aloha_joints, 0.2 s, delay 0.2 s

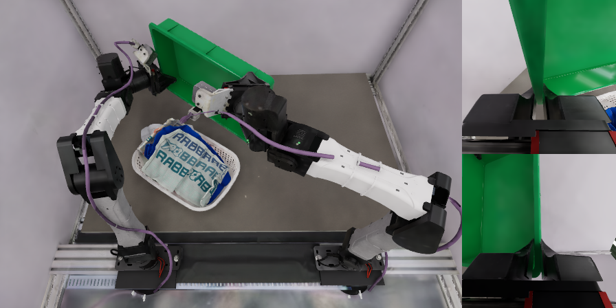R joints 61 88 89 -7 44 -70, 338 -3 422, 95 29 -9, 17 -26 95, 13. L joints 8 110 87 6 58 19, 533 242 246, 62 -77 -16, -78 -62 -8, 11. Camera -110 18 860, 49 3 -87, 0 -100 -4
[0.147, 1.925, 1.526, 0.107, 1.015, 0.334, 0.13, 1.059, 1.530, 1.556, -0.116, 0.768, -1.223, 0.15]

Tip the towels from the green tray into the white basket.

[0.043, 1.966, 1.640, -0.106, 0.913, 0.406, 0.00, 0.835, 1.419, 1.497, -0.332, 0.565, -0.928, 0.00]
